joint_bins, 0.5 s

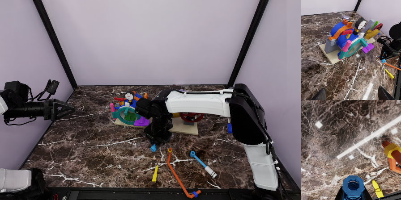R joints 64 121 99 -66 -6 97, 192 -29 64, -8 10 -99, -60 -80 -3, 22. L joints 18 68 53 -53 66 40, 264 323 220, 43 -82 -38, -72 -56 41, 71. Camera -173 -25 634, 76 3 -65, 2 -100 -2

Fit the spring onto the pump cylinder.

118 139 221 84 115 118 0 128 128 128 128 128 128 189
